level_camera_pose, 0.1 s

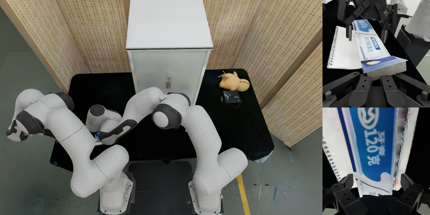R -435 1139 479, -38 93 -2, 13 3 -99, 85. L -546 1136 466, 90 40 -18, -10 -20 -97, 4. Camera 1182, 1 86 52, 100 -1 0
R391785370462593498513503401085 L363784367590540482490480403004

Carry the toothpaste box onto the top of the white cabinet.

R392784370463593499514505401085 L364784367590540482489480403002
